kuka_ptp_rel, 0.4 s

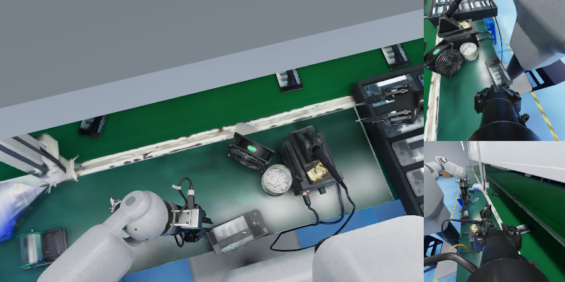R joints -29 -24 -7 104 74 -3 -71, 361 -298 242, 24 77 -59, 95 -30 0, 40. L joints 125 10 -88 -139 -37 30 60, 204 120 58, -13 -45 -89, -96 29 0, 13. Camera 135 136 1042, 29 -8 -95, -26 -97 0

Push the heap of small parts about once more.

R: GRIP(40.2)
L: PTP_REL {A1 -2.33, A2 -13.93, A3 -0.32, A4 11.25, A5 9.12, A6 -7.61, A7 13.70}
L: GRIP(12.8)
